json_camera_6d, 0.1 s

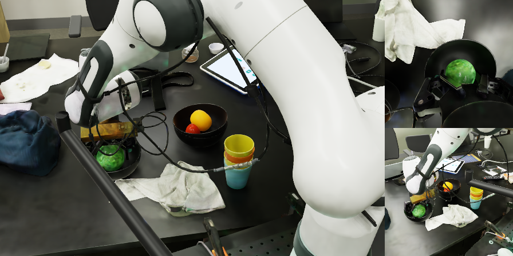R -234 93 1191, -1 80 60, -98 11 -16, 85. Camera 824, 1 -80 -60
{"arm": {"position": [-0.234, 0.093, 1.191], "rotation": [0.193, 0.593, -0.782, -0.981, 0.112, -0.158], "gripper": 0.085}}

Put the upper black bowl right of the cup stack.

{"arm": {"position": [-0.233, 0.056, 1.164], "rotation": [0.178, 0.595, -0.784, -0.984, 0.102, -0.146], "gripper": 0.085}}
